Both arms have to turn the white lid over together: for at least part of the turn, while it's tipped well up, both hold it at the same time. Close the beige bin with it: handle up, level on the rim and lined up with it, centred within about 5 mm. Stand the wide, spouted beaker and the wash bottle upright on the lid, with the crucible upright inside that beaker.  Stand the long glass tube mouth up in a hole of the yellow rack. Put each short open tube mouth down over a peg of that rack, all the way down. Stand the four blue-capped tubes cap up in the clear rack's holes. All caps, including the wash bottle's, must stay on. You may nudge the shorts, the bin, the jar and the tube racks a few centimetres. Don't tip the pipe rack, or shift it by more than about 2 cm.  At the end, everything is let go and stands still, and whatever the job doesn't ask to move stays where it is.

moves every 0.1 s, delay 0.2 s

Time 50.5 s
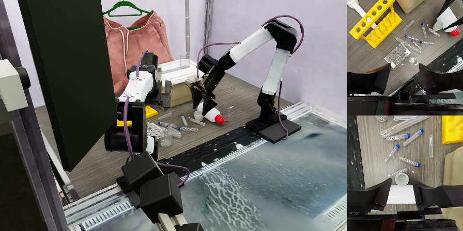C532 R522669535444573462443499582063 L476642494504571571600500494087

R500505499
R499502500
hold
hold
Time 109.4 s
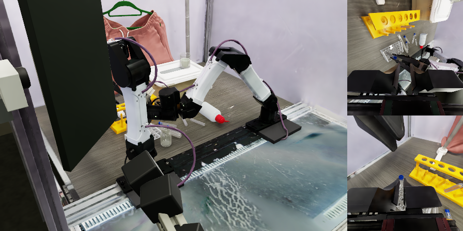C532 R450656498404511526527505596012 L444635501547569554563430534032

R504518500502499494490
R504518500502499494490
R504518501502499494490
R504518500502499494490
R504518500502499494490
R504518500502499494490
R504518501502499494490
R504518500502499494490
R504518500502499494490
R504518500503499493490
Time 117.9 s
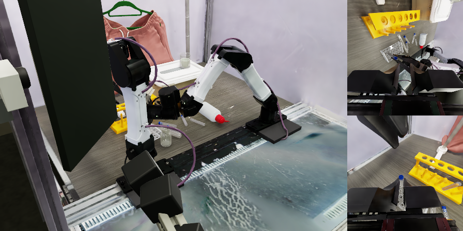C532 R451657497404516525526502597012 L444635501547569554563430534032

R499497500
R499497500
R499497500
R499500500
R499503500501500500490
R500505500
R500508500501500499490
R500511500
R500514500501499498490
R500515500
R500518500502500497490
R500521501502500497490
R501523501502500496490
R501523501502500496490
R500523501502500496490
R501523501502500496490
R501523501502500496490
R501523501502500496490
R501523501502500496490
R501521501502500497490
R501516501502500497490
R500505501
R499497500
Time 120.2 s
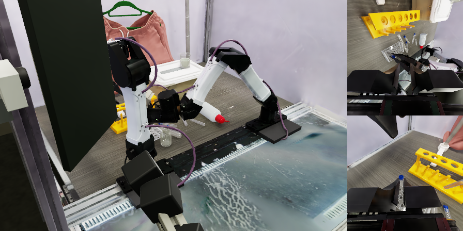C532 R451663497405519525526500597012 L444635501547569554563430534032

R499497500
R499497500
R499497500
R499497500
R499497500
R499497500
R499497500
R499497500
R499497500
R499497500500500501514 L503501500500502500500
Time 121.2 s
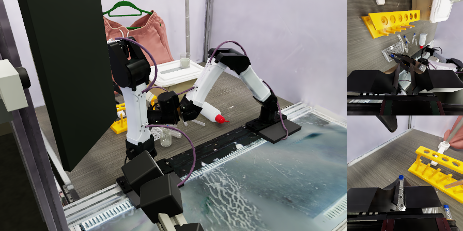C532 R451663497405519525526499597012 L444635501547569554563430534032

R499497500500500501513 L505501501500504501500
R499497500499500501512 L508501501500506501500
R499497500 L511501501500507501500
R505493499 L513502502500508501500
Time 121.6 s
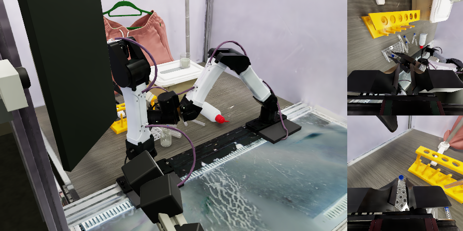C532 R451663497405519525526499597023 L444635501547569554563430534032

R512489498499501501500 L515503502500509501500
R518486496 L516504503500509501500
R523481494 L517506504500509501500
R524476491498500500500 L517507504500509500500
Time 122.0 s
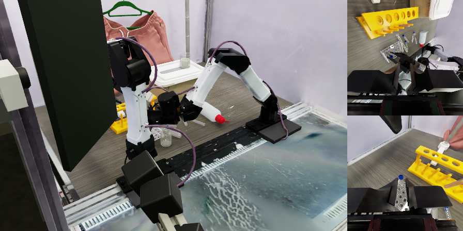C532 R452664498405520525526498597024 L447635502550569552565430530032

R524475491498500498500 L517508504500509500500
R528492500496501491500 L516509502499508500500
R534510509494503484500 L516510501499508500500
R533521513495503483500 L513509500499507500500
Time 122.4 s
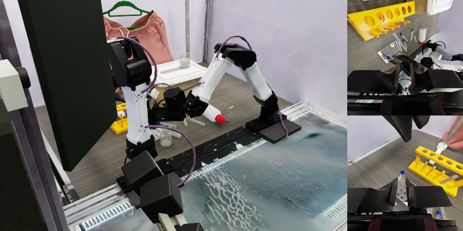C532 R458658495405521523524498597024 L451635504553569549567430525032

R537525519493503479500 L514508500499507500500
R540522524492503476500 L515508500499507500500
R533515521492503480500 L513508499498506500500
R534510525492503480500 L515506499498506500500
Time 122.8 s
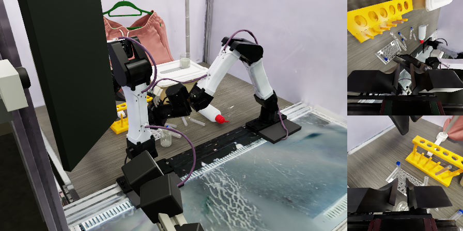C532 R467663498411539523524497597024 L455636505556569546569431521032

R538514525491503479500 L516504500498506500500
R533515518493502482500 L514504499498505500500
R536515522492503482500 L515503499498506500500
R538515523492503481500 L516501499497506500500
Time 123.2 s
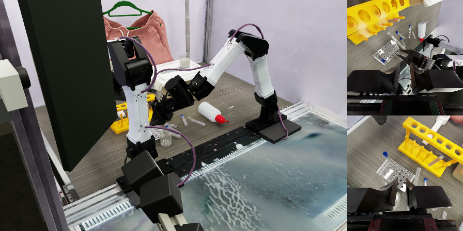C532 R473663505418553523526498596024 L458636505558569543570430518032

R541517526492503480500 L518500499497506500500
R540515527492504481500 L517499499498506500500
R537515522493504483500 L513498499498505500500
R530514512494502487500 L509498499498503500500
